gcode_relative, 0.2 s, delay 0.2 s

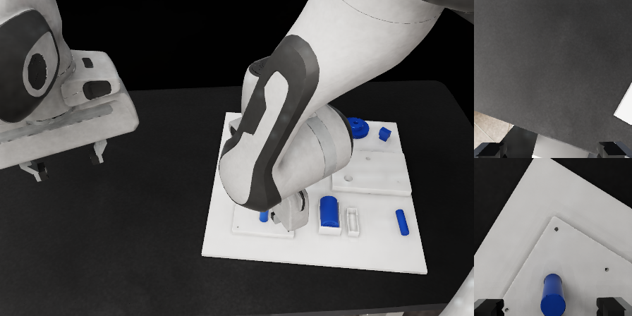R 402 -93 65, 0 -1 -100, 93 37 0, 60. L 334 190 256, 0 -1 -100, 33 -94 0, 58. Camera -121 3 710, 70 -6 -71, -8 -100 0

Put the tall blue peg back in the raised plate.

T1 G91 G1 X0.8 Y0.1 Z-5.0 A0.0 B0.0 C0.0 S59.4
T2 G91 G1 X0.0 Y0.0 Z0.0 A0.0 B0.0 C0.0 S57.7
